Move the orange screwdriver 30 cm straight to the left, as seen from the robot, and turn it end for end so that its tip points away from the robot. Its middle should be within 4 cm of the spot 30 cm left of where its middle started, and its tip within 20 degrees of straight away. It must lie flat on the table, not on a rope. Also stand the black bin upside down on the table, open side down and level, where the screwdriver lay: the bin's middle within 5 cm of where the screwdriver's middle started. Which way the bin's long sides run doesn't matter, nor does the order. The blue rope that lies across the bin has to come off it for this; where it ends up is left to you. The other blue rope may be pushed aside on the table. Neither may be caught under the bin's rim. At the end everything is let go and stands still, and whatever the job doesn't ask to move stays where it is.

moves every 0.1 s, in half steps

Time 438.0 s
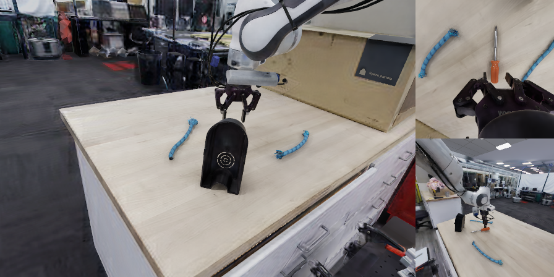C528 R529586431500600505401500490059e607469353

R496510500486496501500
R491508495487496500500
R488506493488498501500
R487504491488498501500
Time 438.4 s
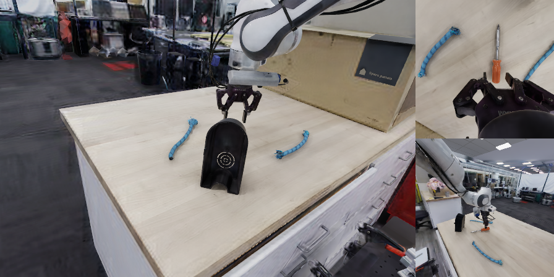C528 R530586432500600504401500489059e608470354

R487502491488498501500
R487504491488498501500
R486502492490498502500
R487504495493498501500
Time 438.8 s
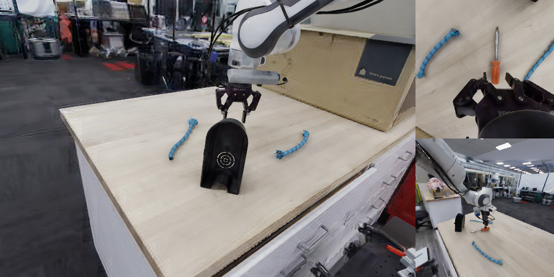C528 R529587431500600499401500488059e607471355

R490502497
R495502497
hold
hold
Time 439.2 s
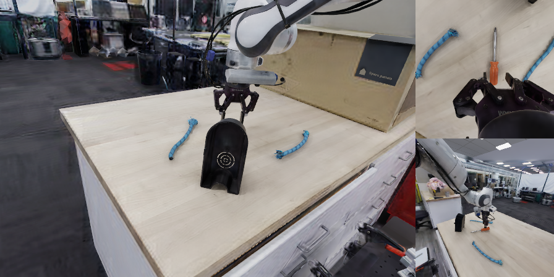C528 R528587431500600498401499488059e606472356

hold
R503498499
hold
R503498499
hold
R503498499
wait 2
R500520500502498501500
R498542499502494501500
R497560501502494501500
R495574504502494501500
R496574507504496500500
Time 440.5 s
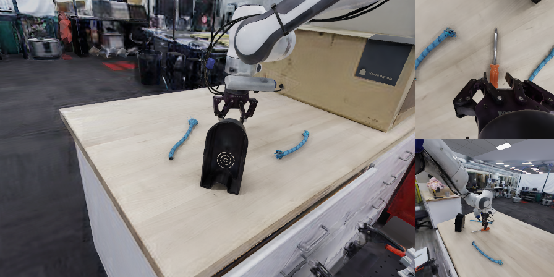C528 R528593429499600496401499486059e606474358

R498570512505496498500
R500550513507496499500
R500532513507498499500
R501516514507498499460
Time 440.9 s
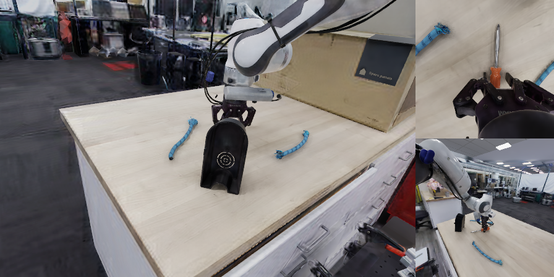C528 R528599429499600495401498485057e605477361

R501510514508498498460
R501510514510498498460
R501510514508498498460
R502508510507500499466
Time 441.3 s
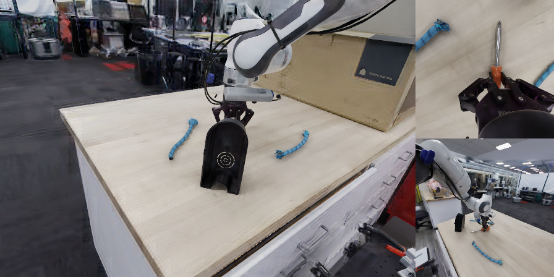C528 R528600430500600497401499484030e605477361

R502508505504500500471
R503508504503502499471
R502508501500502500471
R503506499
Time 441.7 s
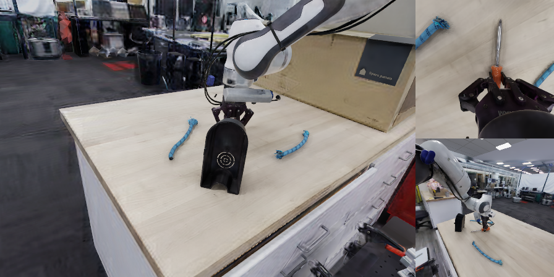C528 R527600431500600499401499484029e604477360

R503506499
R503506499
R503506499
R503470499
R503434499
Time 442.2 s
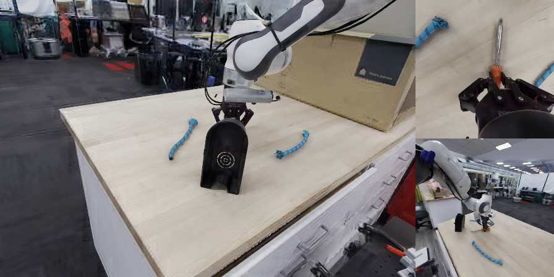C528 R528600431499600499401499485029e604477360

R503434499
R502438496
R500448491
R499460488
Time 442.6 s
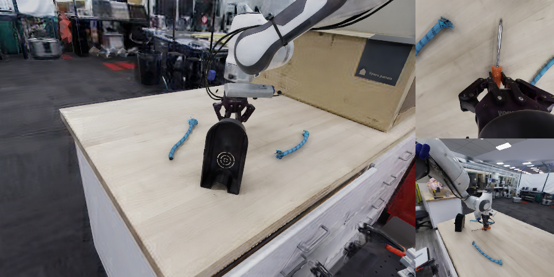C528 R528596432500600501401500485029e605475359

R498466487
R498466487
R495468488
R495474493
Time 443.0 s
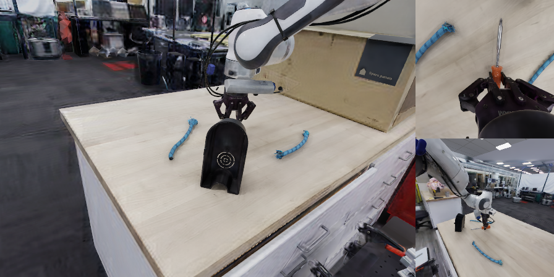C528 R528594431500600499401500485029e605474358

R497486496
hold
R500504500
R499506502
